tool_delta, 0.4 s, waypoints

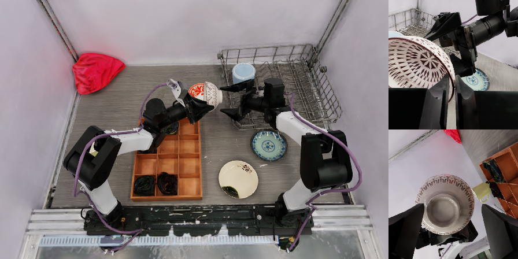R 96 766 562, -76 37 54, 4 85 -52, 80. L 38 731 512, 90 -13 40, 37 -24 -90, 4. Camera 965, -2 87 49, 100 2 0

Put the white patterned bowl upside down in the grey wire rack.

R492485506504500498501 L499500500500500500496
